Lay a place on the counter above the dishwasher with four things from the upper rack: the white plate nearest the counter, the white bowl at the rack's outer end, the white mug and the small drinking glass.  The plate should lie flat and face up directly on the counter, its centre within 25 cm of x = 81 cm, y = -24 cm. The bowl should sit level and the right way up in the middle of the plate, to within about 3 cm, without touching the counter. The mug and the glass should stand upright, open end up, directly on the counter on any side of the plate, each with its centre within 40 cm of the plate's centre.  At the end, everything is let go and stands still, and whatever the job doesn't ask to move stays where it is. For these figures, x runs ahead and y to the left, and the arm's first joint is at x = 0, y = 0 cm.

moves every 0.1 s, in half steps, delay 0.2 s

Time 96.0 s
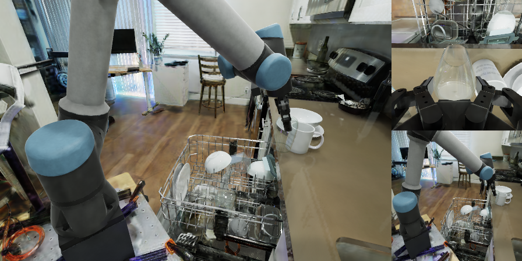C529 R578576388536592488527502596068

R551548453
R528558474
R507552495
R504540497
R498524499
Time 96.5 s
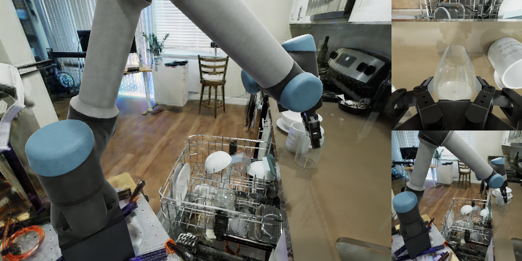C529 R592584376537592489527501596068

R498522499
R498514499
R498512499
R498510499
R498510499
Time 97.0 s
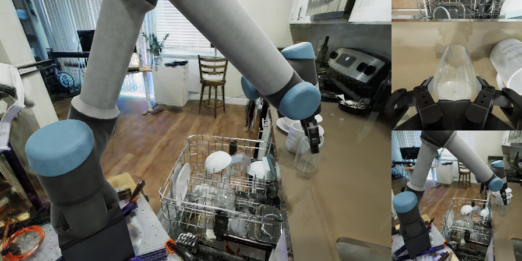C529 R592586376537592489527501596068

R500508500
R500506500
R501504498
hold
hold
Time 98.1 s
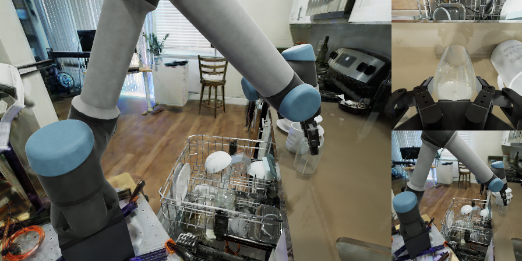C529 R592588375536593490527500596073

R503510499489500462500
R503518499485500448500
R501524498483500436500
R502522501482500433500
R503520499481500430500
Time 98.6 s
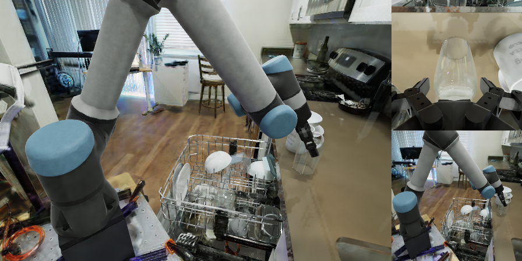C529 R593589375562577483527500596085

R503520499479500431500
R504520497480500432500
R504518500480500432500
R504514500484500438500
R504512500484500446500
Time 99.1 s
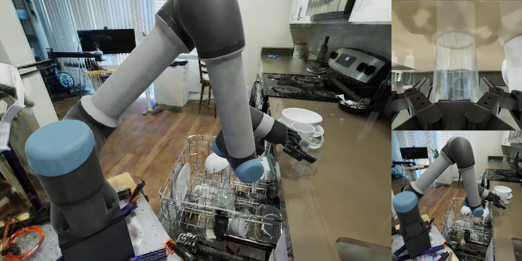C529 R595593375592530474527500596085

R503508499489500462500
R502506501491500475500
R501502503496500491500
hold
R499502502500498500460
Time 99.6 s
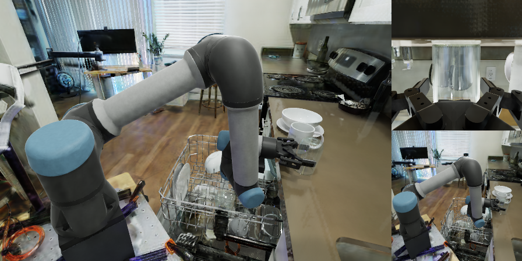C529 R596594374596501473527500596085

R500500500500498500460
R500500500500500500460
R500500500500500500460
R500500500500500500460
R500500500500500500460
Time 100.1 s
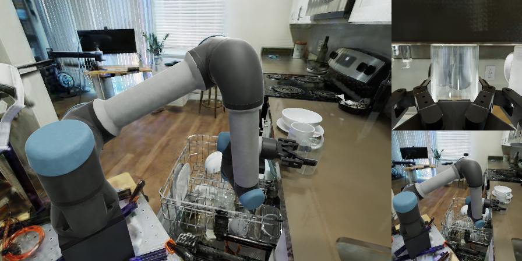C529 R596594375596500473527500596068

R500494500
R500488500503500499490
R500474500516500495490
R502462501530500491490
R502456501557500483490
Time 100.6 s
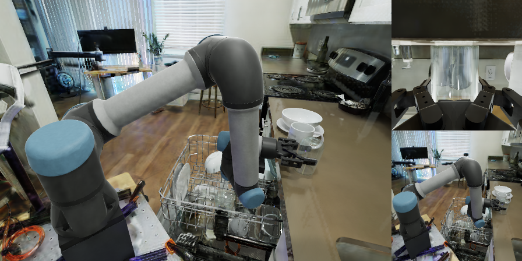C529 R595594375596500473527499596068

R502458501576500478490
R500468500603500470490
R500474500617500466490
R500484500628500463490
R502488501628500463490
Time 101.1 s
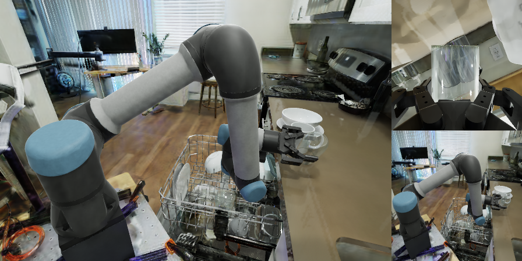C529 R596587374596501473522438575068

R502492501628500463490
R500492500628500463490
R500492500629500464490
R500494500629500464490
R502494501630500462490
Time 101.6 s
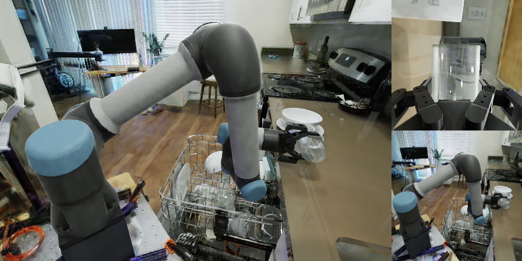C529 R595586374596501473500400496068

R502494501629500461490
R500502500622500465490
R500510500617500466490
R501522498597500473490
R501530498579500477490
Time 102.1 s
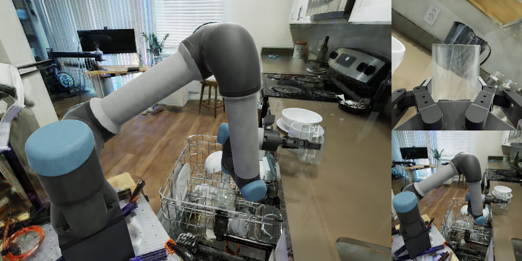C529 R595586375596500474477452415068

R500536500546500487490
R500536500528500490490
R500530500511500497490
R500524500
R500514500
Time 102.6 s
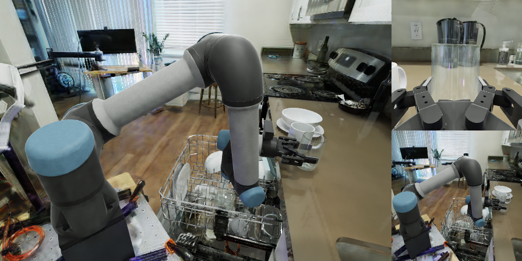C529 R596594374596500473473500404068

R500510500
hold
hold
hold
hold
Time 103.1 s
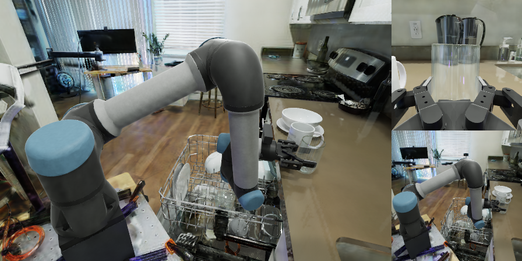C529 R595596374596500473473500404068

R500500500500500500517
R500500500500500500517
R491498504500500500517
R483498506500500500512
R458494514
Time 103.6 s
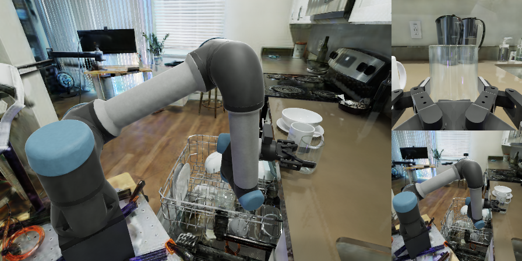C529 R595596374596500473473500404085

R441488516
R425472520
R422458521
R424442522
R428436522
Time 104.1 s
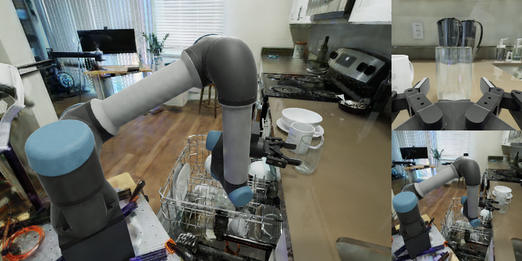C529 R584594377596501473473500404085

R450448516
R466462511
R486480504
R492488502
R497494501
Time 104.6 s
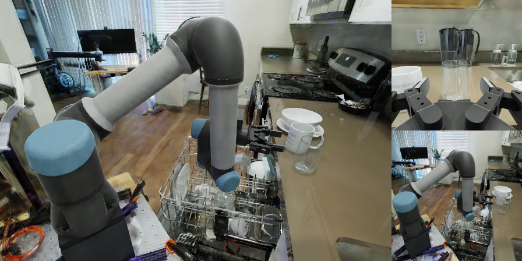C529 R572584381596501473473500404085

R497494501
R500494500
R500494500
hold
hold
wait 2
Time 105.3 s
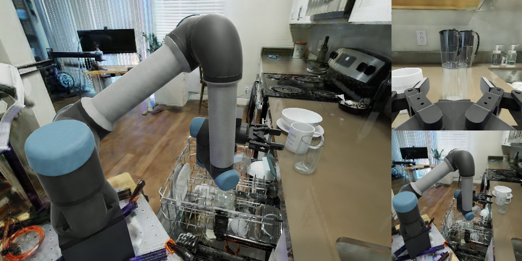C529 R571584381596500473473500404085

hold
hold
hold
hold
hold
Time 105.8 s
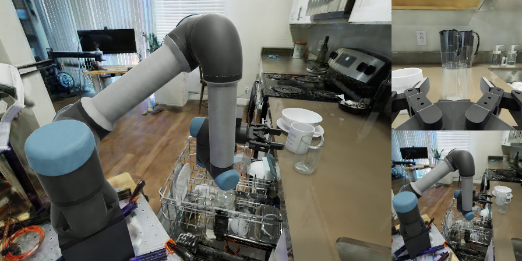C529 R572584381596500473473500404085

hold
hold
hold
hold
hold
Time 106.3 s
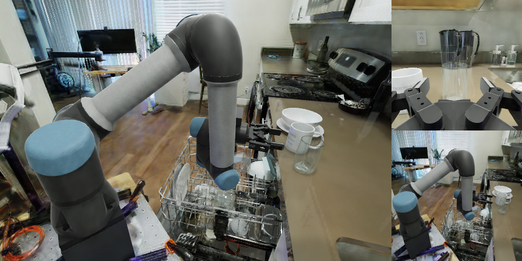C529 R572584381596500473473500404085

done
